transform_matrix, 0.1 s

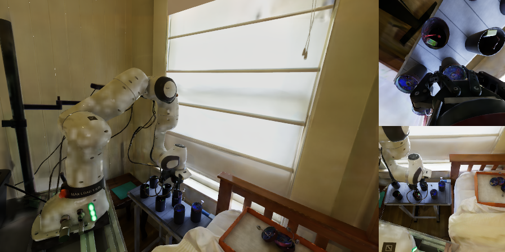R 452 86 -97, 0 0 -100, 59 81 0, 62. Camera -13 -613 556, 59 78 -22, 81 -58 7
matrix: -0.806 0.592 -0.005 0.452 0.592 0.806 0.002 0.086 0.005 -0.001 -1.000 -0.097; gripper: 0.062

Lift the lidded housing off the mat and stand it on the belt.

matrix: -0.817 0.576 0.002 0.450 0.576 0.817 -0.002 0.083 -0.002 0.000 -1.000 -0.096; gripper: 0.021
